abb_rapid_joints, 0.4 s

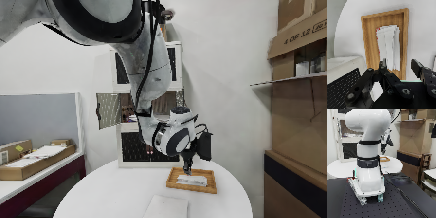R joints -46 44 22 -113 -9 179 -115, 659 -257 125, 50 2 -87, -87 -2 -50, 56. Camera 32 -378 463, 93 36 -7, 36 -93 -5
MoveAbsJ [-46.4,43.6,22.2,-112.6,-9.4,178.6,-115.3], vmax, fine, tool0;
g_MoveTo 55.6;

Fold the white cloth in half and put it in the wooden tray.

MoveAbsJ [-46.2,44.2,22.1,-112.0,-9.8,178.7,-114.9], vmax, fine, tool0;
g_MoveTo 54.7;
